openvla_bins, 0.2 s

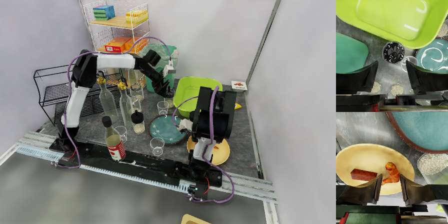R 178 146 820, -17 73 66, -2 -67 74, 55. L -23 -122 973, 68 46 57, 18 66 -73, 84. Camera 682, 0 -73 -68

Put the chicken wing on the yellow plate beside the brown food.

128 126 126 129 128 129 170 138 135 136 127 127 129 255
